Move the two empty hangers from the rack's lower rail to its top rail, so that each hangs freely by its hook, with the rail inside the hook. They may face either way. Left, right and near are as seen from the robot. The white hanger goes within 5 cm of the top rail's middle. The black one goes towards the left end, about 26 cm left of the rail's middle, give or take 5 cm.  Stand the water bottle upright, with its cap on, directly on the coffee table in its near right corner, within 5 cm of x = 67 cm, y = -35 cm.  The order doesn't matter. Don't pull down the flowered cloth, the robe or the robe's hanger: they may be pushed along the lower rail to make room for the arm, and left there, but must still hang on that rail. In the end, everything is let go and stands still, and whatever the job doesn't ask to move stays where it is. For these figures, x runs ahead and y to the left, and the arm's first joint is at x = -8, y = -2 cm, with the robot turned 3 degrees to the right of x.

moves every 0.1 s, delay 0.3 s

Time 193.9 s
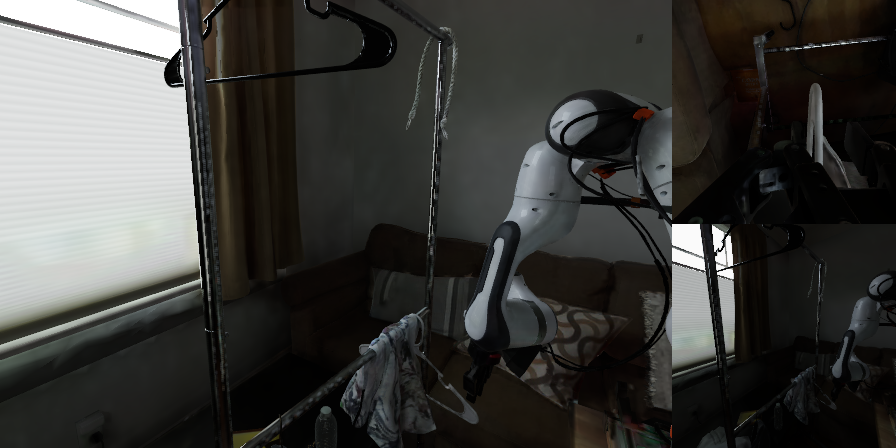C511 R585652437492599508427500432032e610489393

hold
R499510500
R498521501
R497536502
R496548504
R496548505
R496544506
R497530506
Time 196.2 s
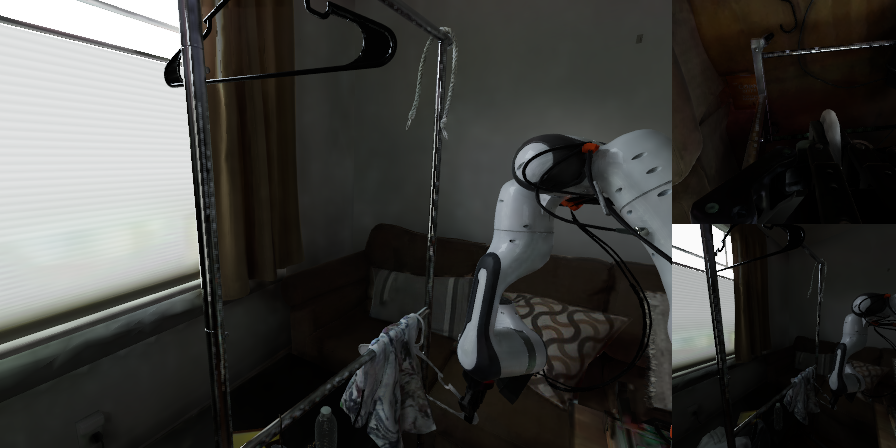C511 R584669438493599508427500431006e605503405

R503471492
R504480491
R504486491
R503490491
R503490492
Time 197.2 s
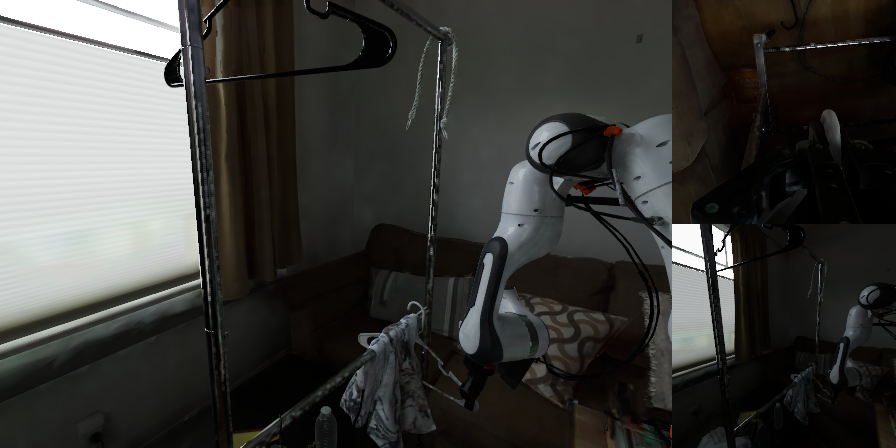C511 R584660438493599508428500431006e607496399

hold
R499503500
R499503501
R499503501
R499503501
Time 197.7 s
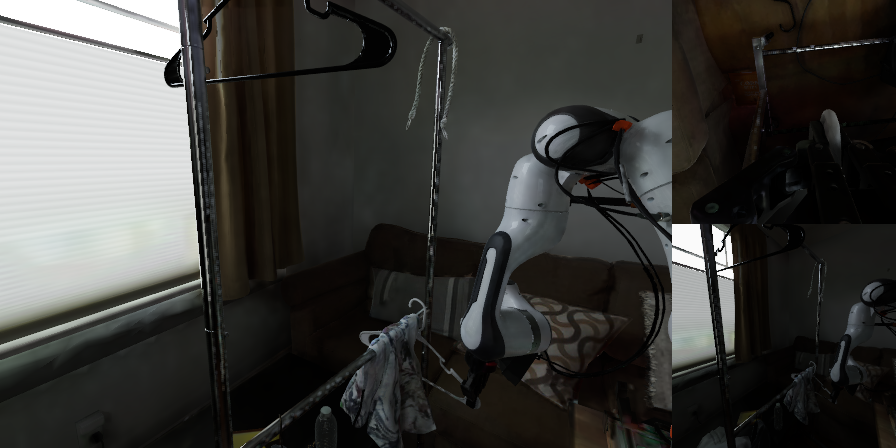C511 R584658437493600507427500431006e608494397

R499503501
R499503501
R500503501
R500503502
R500503502
R499502502
R499501503
R499501503
R499500503
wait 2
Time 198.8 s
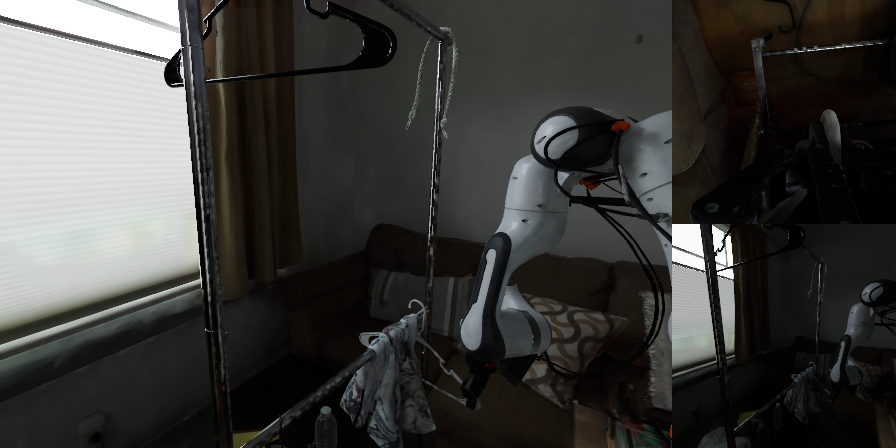C511 R584659437493600507427500431006e607494398

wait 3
R507495494499500499494
R514489488497500497494
R528477474493500493494
R539464461489500490494
R544449452487499488494
R544438447486499488494
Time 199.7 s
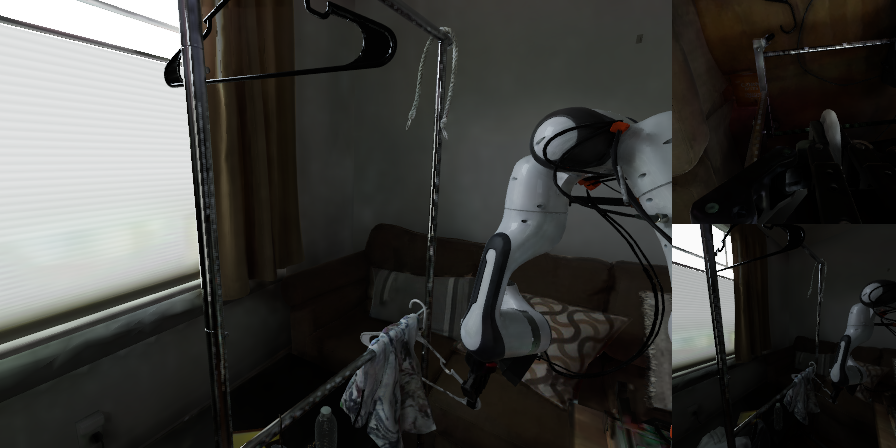C511 R587659437495600505427500432006e608492395

R540424446486500488494
R537415446486501488494
R533406448486501489494
R529401451486501491494
R525398454488501492494
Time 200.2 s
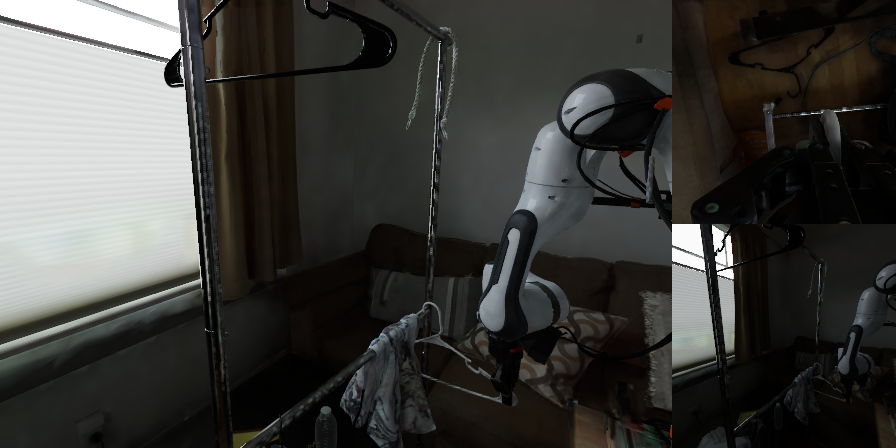C511 R605642424515598488428502431006e613480376

R523397457489501493494
R521397461491501494494
R521397466492501494494
R518397470494500495494
R517397473495500496494
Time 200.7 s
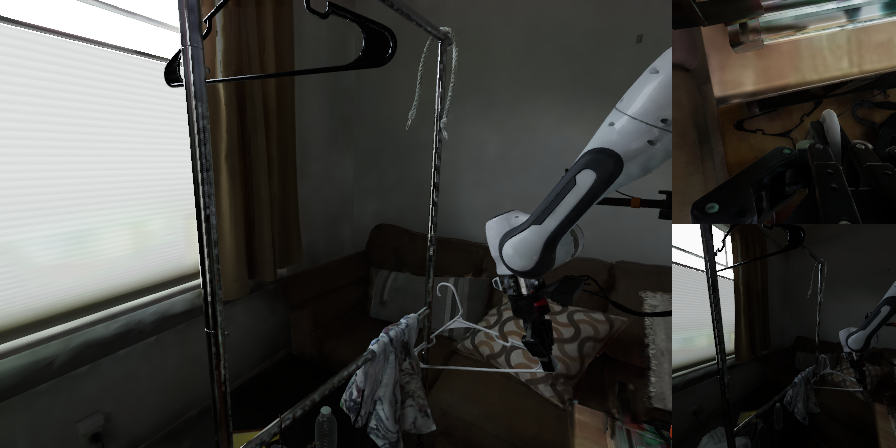C511 R616608410528591471427500431006e635471347

R510397477
R504398480500499501494
R486401481503498505494
R470404480505497508494
R453410478506496511494
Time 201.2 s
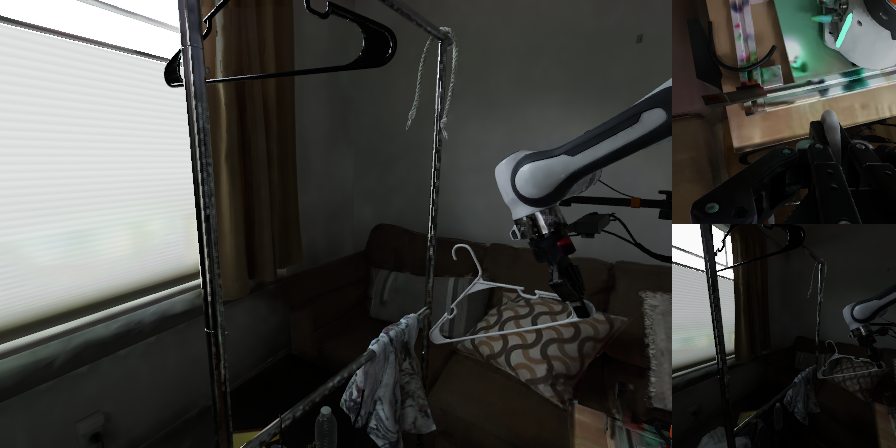C511 R623572403534587465426502433006e650474326

R442415477507495512494
R435418476508495513494
R433420475508495513494
R434419474507495513494e502499505
R435419474507496512494e498496509
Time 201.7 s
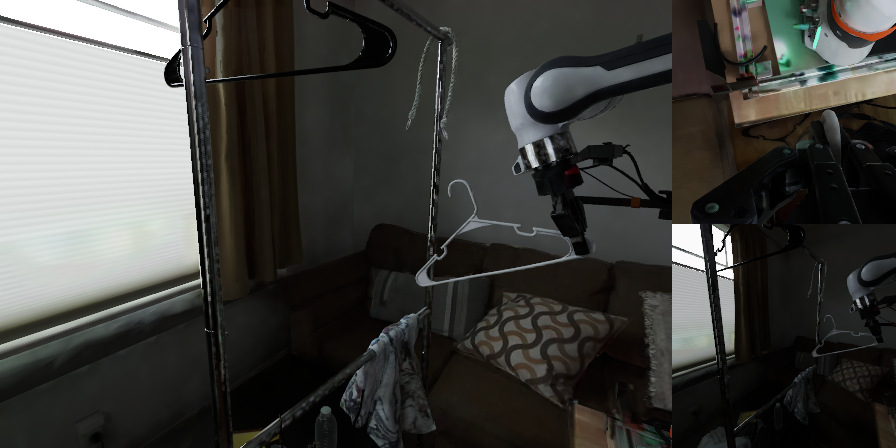C511 R609540399526594477428503431006e655479317

R437417474507496512494
R437417474507496512494
R437416473506495512494
R437416473506495511494
R437416473505495511494
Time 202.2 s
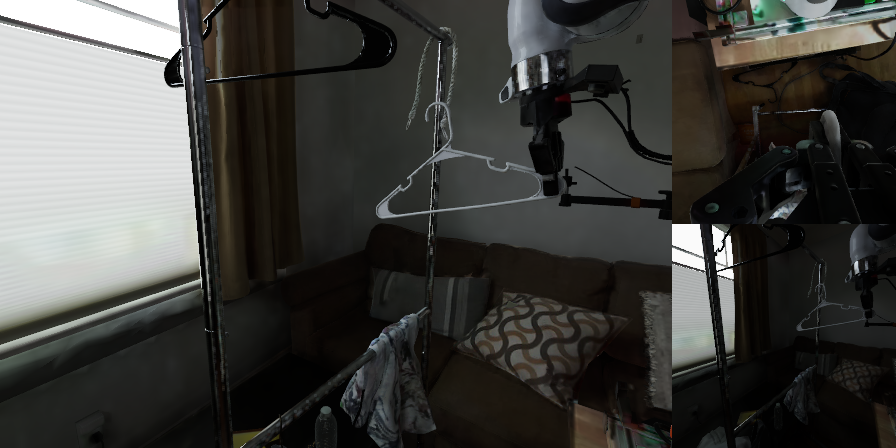C511 R588511393512599493430503429006e655478317

R437416473505495511494
R438421477504495510494
R438426481504495509494
R439445495501495506494
R440461507499495503494
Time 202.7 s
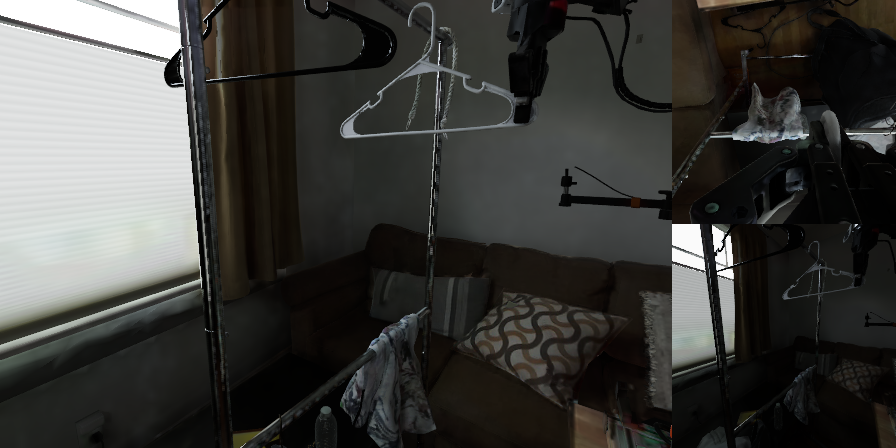C511 R568481387496600507432502427006e648475322

R444482517497496501494
R448496522496496500494
R461510516496497499494
R472519508497497500494
R483521499499497500494
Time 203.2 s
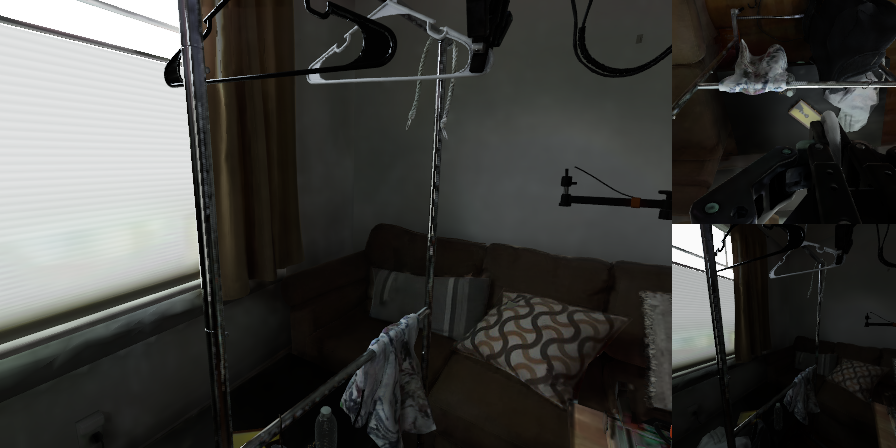C511 R549468391490599511433501426006e636471332

R491521493500497501494
R495515489500497501494
R498510487500497501494
R499506487500497501494
R498504487500497501494
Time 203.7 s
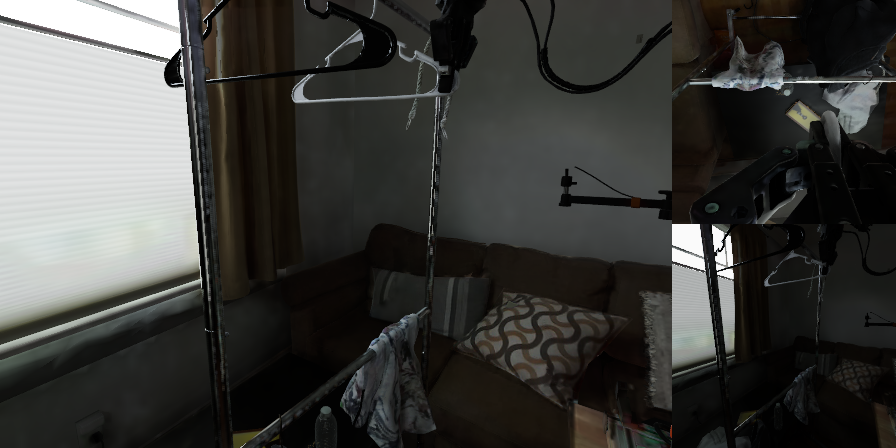C511 R543475396492599509433501426006e631470337

R497503488500497501494
R497503488500497501494
R497503490500497501494
R498502492
R499501495
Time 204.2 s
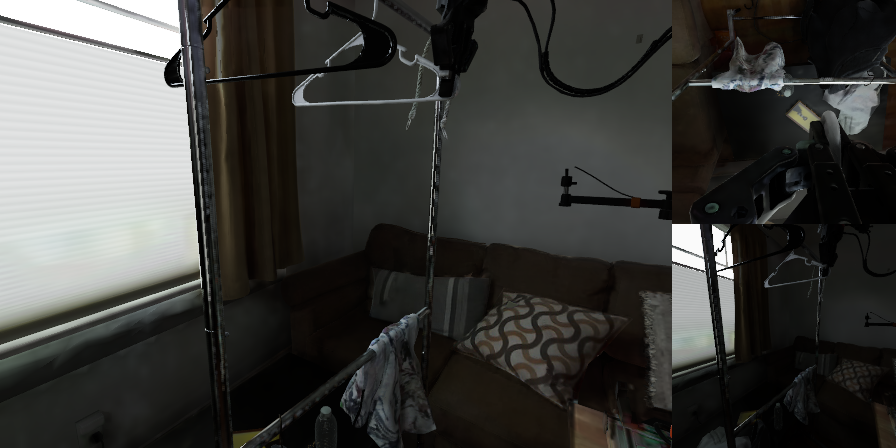C511 R543476395492599509433501426006e632470335

R499500498
hold
hold
hold
R500500502
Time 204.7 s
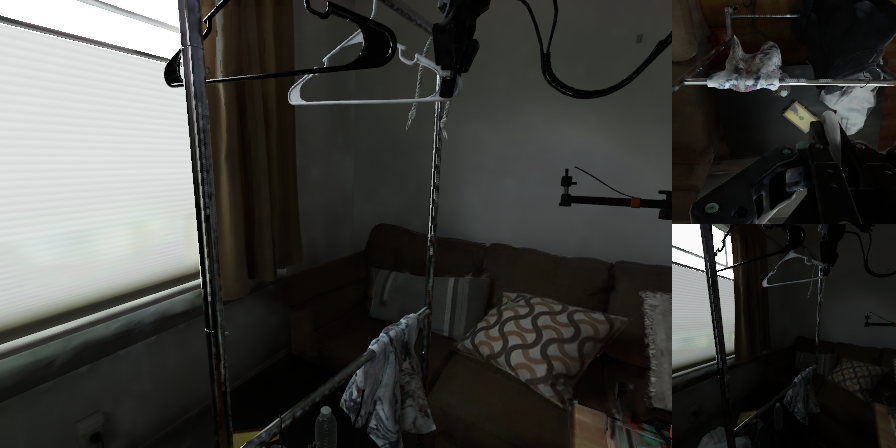C511 R542476393491599509434501425006e633470334

R500500502
R500500502
hold
hold
hold
hold
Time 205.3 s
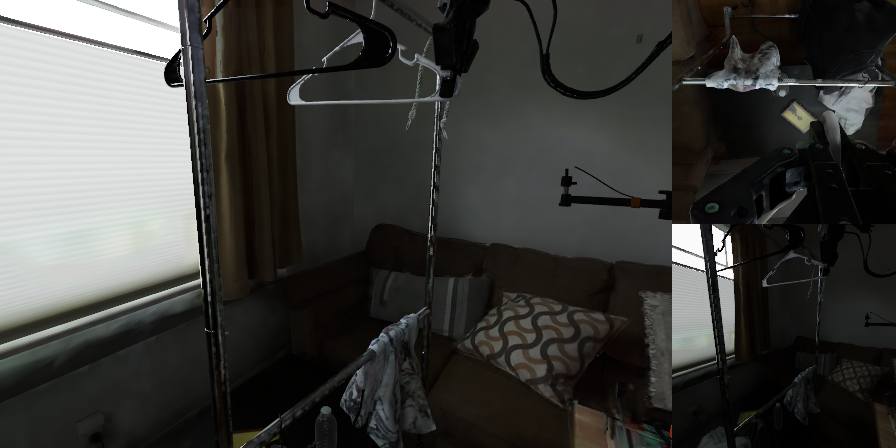C511 R542476393490599509435500424006e634470334

hold
R500500501499500500526
R500500501500500500526
R500500501500500500524
R500500500500500500515
R508501493500500500506
R515501487
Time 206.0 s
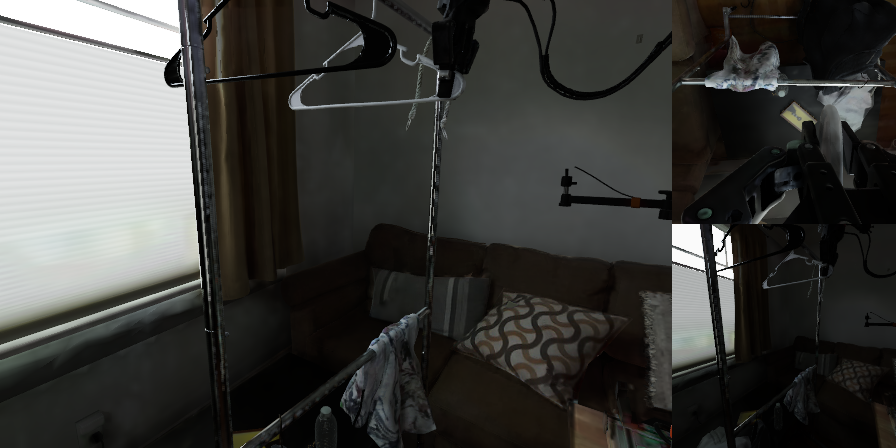C511 R542476393490599508435500424026e634470334

R532504473
R547507461
R558524461497505500500
R563540465494510500500
R557566484489518500500
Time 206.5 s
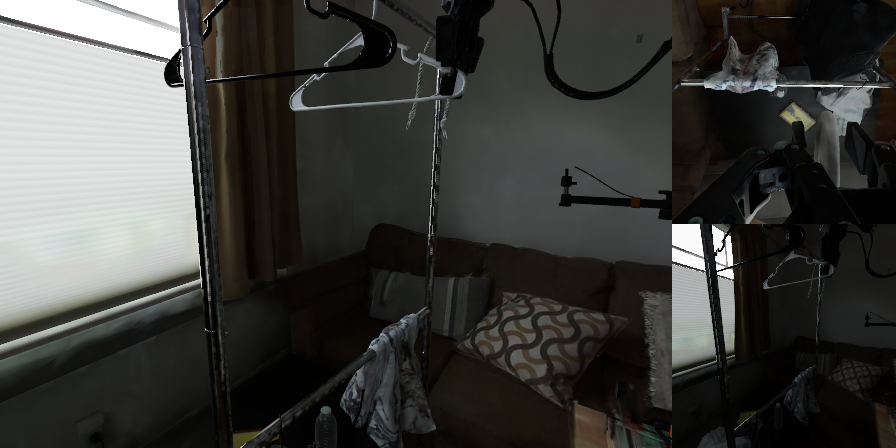C511 R546476389490599508435500424032e638472330

R548585501486524500500
R537598515484528501500
R531603521483530501500
R525603523483532501500
R520600524484533501500
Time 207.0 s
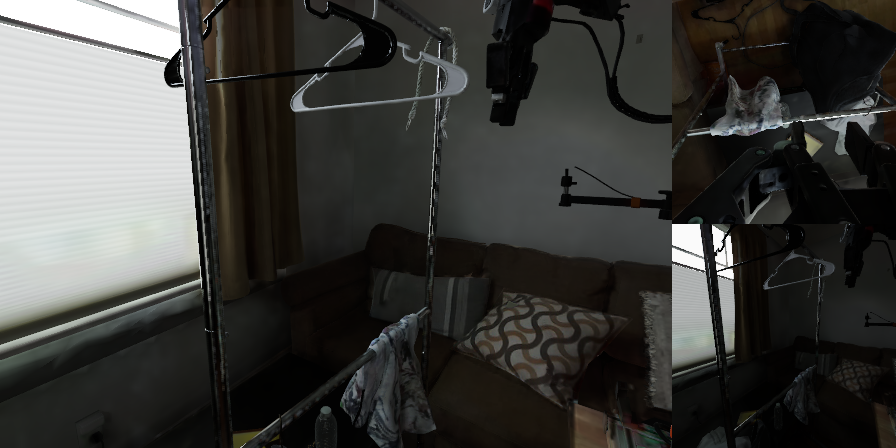C511 R564495386490600498422491438032e650476319

R511597526485534500500
R503594528485534500500
R491590532486534498500
R482586537486534497500
R470581541486534495500
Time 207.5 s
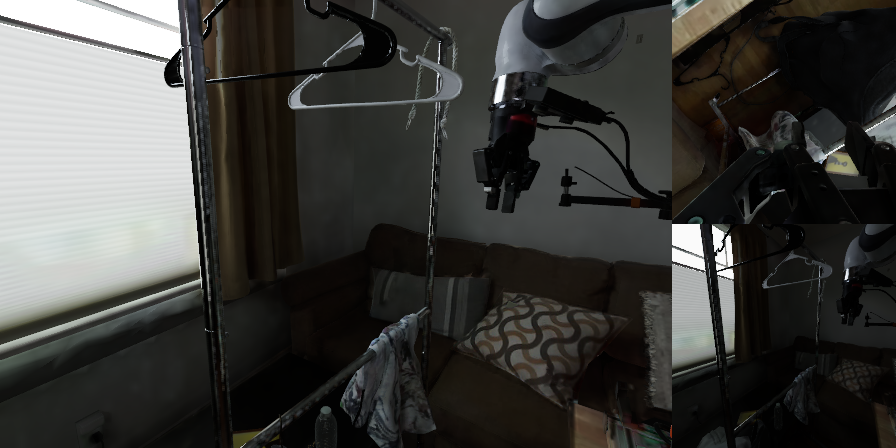C511 R570531398485597482405480475032e649477316

R461577544486534494500
R451570547487532493507
R443565548488531492507
R435558550489529492507
R428552552489528492500
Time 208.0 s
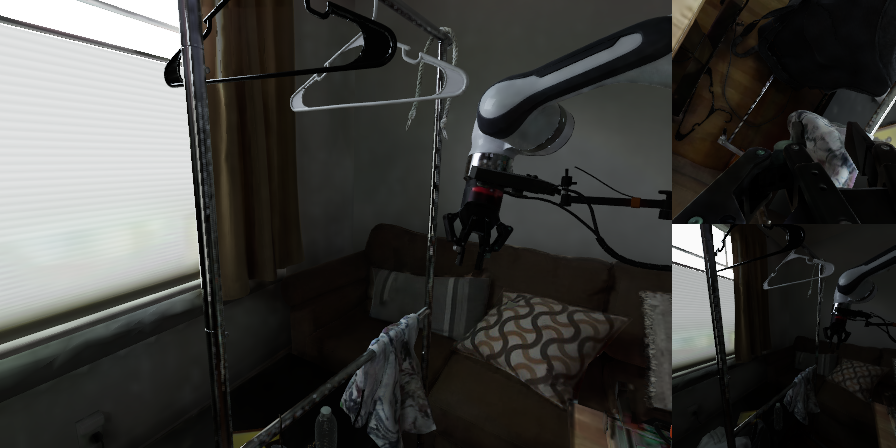C511 R561561414477594475404481519035e637472330

R424548553489527492505
R421548553490527492500
R419550551491527491500
R418553549492527490500
R418558543494527489505
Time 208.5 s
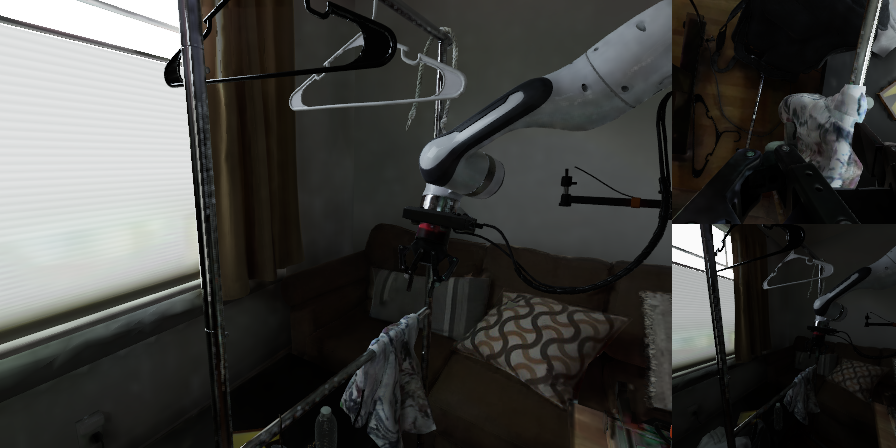C511 R539581432474593474416492553044e618473357

R420563539496527487505
R425571532499527484506
R429576527502527481500
R435583518506526478500
R440586511509525476500
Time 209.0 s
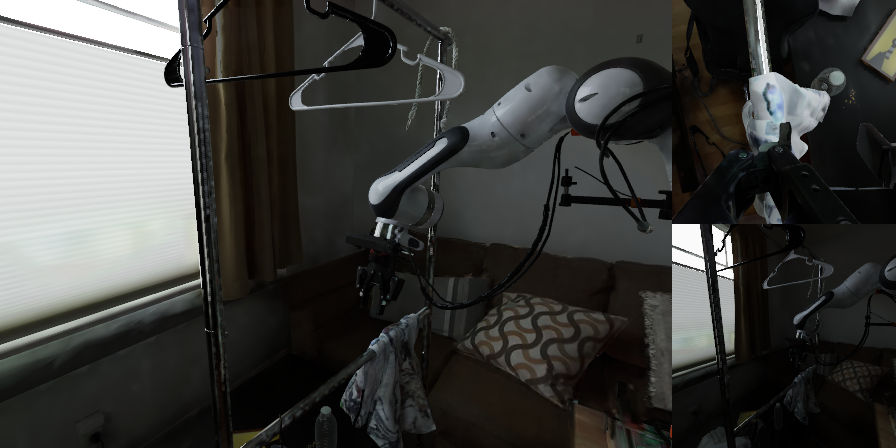C511 R514602448476594476439504579050e598487379

R446590502513523474500
R451591496515522473500
R460583491516518474500
R467575489516515475500
R477554491513511479500
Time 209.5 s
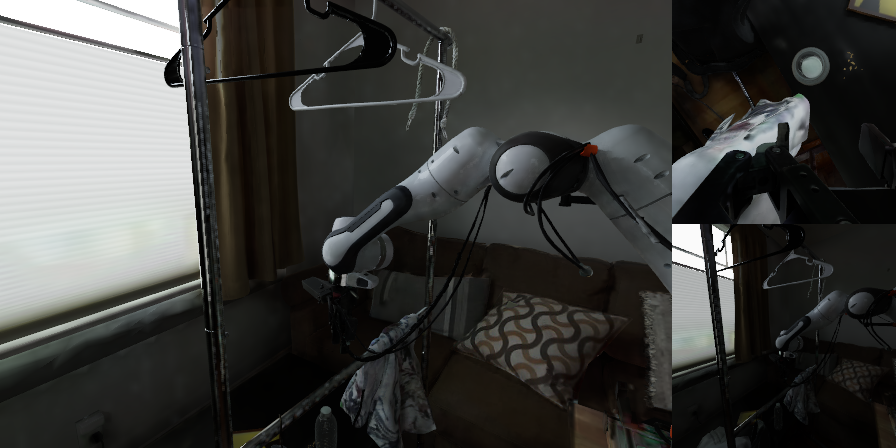C511 R496633450498599489469510595052e575509386

R484536495510508484500
R489517500507504490500
R493504503504502493500
R496497503503501495500
R498494501502501496500
